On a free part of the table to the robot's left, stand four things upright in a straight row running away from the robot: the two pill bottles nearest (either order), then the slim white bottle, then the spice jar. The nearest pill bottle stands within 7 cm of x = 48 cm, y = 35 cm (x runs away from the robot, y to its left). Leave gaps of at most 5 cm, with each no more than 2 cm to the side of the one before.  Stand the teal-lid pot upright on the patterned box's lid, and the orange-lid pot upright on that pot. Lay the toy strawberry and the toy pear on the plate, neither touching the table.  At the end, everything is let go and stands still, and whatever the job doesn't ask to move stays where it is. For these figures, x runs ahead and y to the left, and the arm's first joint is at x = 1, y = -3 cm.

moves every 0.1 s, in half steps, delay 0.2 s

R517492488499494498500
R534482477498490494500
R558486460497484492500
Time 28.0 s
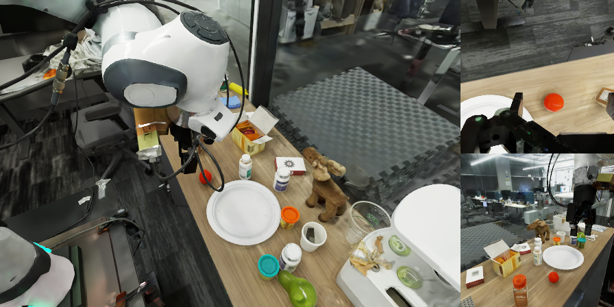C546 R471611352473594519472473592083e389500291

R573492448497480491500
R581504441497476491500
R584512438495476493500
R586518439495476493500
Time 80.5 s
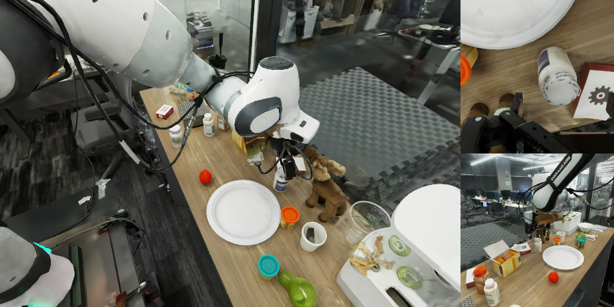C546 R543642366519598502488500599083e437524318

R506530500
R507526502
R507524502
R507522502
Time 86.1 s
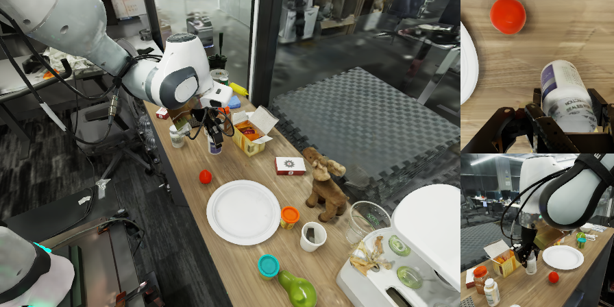C546 R487638396516598507455502589047e413510318

R448510579507486495490
R451516582507486495490
R455520587506486498490
R461524591506486498490
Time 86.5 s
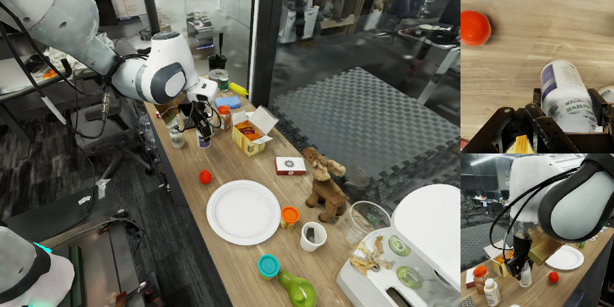C546 R477640405516598508449502586047e411510321

R470522592508486497490
R484516578508490497490
R492518571508492497490
R497518563508494497490
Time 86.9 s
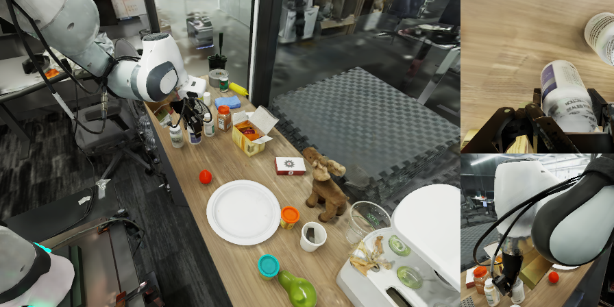C546 R469644414515598509443502582047e411512325

R498518560508494497490
R497516556508494497490
R501510549508496497490
R506510540508496497490
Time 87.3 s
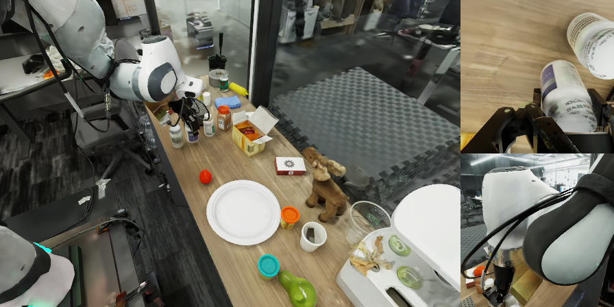C546 R466647419515598509441502581047e412515329

R510510535508498497490
R512512532508498497490
R513514529508500497490
R513516529508500497490
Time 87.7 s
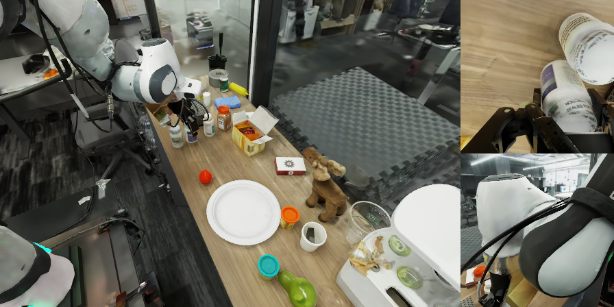C546 R465649421515598509440502580047e413516331

R512514528508498497490
R512506528507498495490
R514500527507498495490
R511500526506500498490
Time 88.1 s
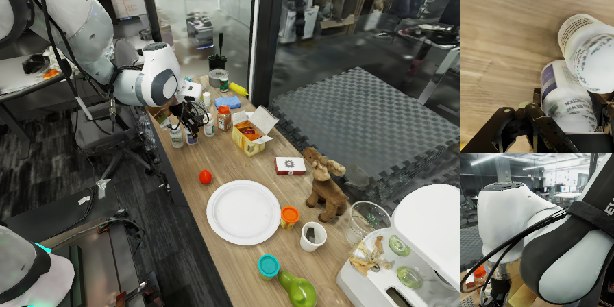C546 R465652421515598510440501580047e414517332

R511500526506500498490
R513500525506500498490
R510500522506498498490
R507500514
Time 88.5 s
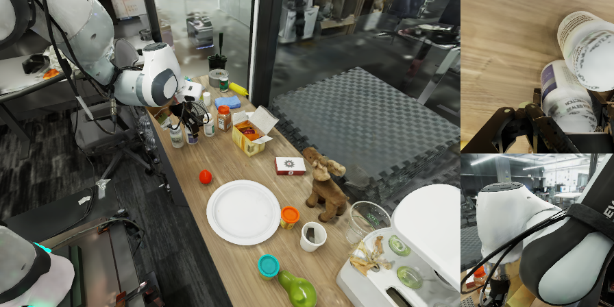C546 R466652423516598510440501580047e414518333

R505498507
hold
hold
hold
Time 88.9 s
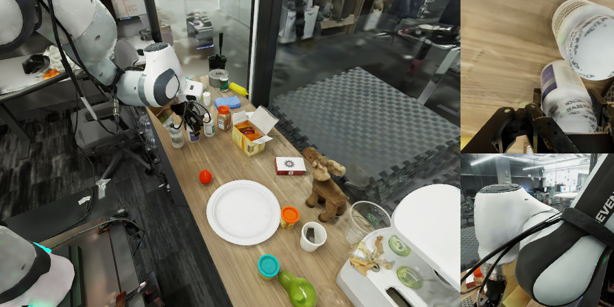C546 R467652425517598512440500580047e415519334

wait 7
R499498498500500500536
R499498498500500500536
R499498498500500500536
R499498498500500500528
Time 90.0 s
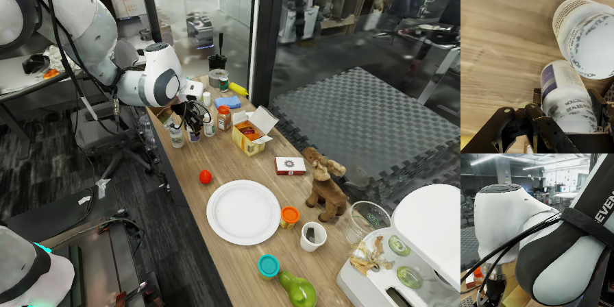C546 R467652425517598512440500580054e415519334

R499498498500500500519
R499498498500500500510
hold
hold
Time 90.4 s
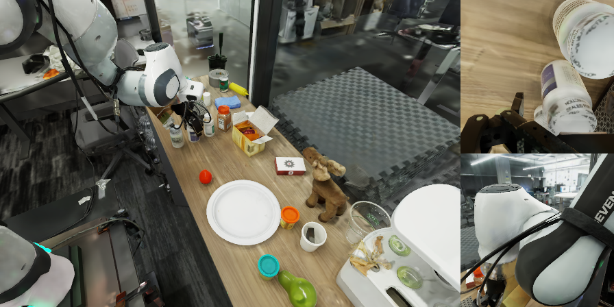C546 R467652425517598512440500580083e415519334

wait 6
R497478497
R497454497
R498430490499506503500
R496416478496514506500
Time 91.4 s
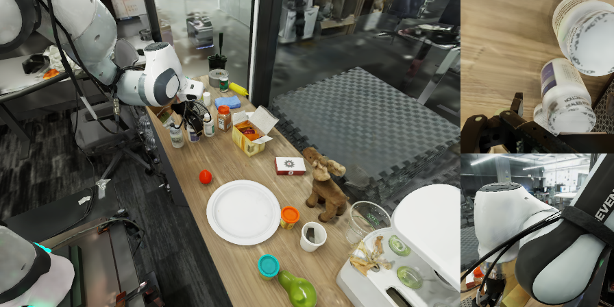C546 R468650425517598513440500580083e414517332

R498422454495522510500
R500432436494528513500
R502454418495530515500
R505472409495532515500
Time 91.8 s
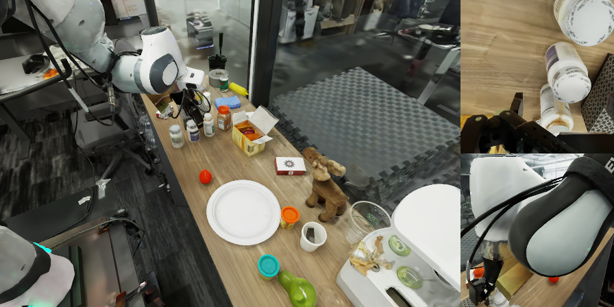C546 R470638422518598512446500584083e411513327

R504486405495534515500
R506494404495534515500
R504498405497536514500
R504500407497536514500
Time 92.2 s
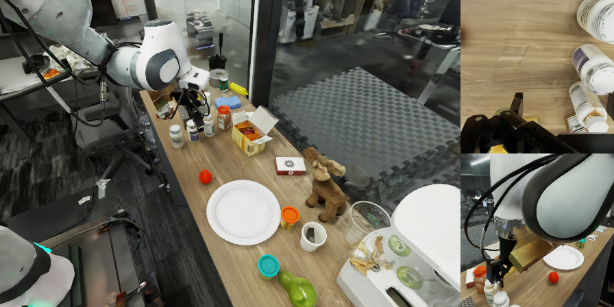C546 R474635409514599507458499591083e409509320

R504502407497536514500
R503504409497536516500
R504506411497538516500
R505510413497538514500
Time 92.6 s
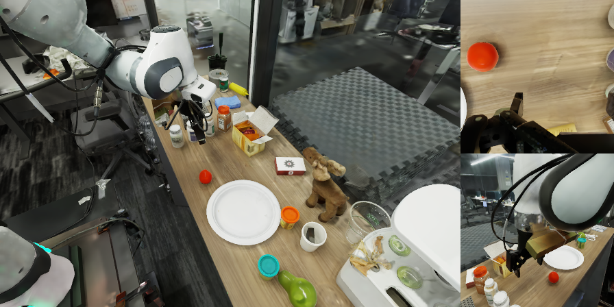C546 R478636395511599504472499596083e408507315

R506516417497536514500
R504520424498534513500
R497514446500528511500
R496518459500526511500
